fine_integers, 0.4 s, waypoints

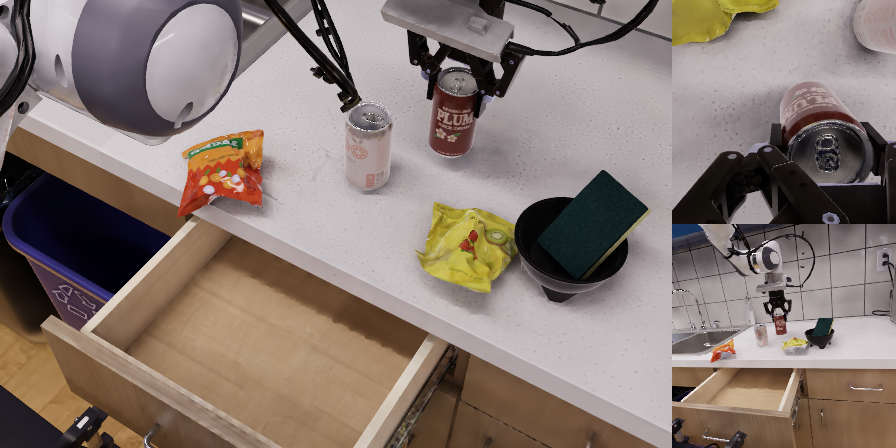R 738 -55 289, -2 1 -100, -7 100 1, 59. Camera 17 -383 953, 54 38 -75, 57 -82 0
73788,-5499,28898,1055,-31246,-94,5853

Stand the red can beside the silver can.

71882,2120,27908,1307,-31369,-61,1837
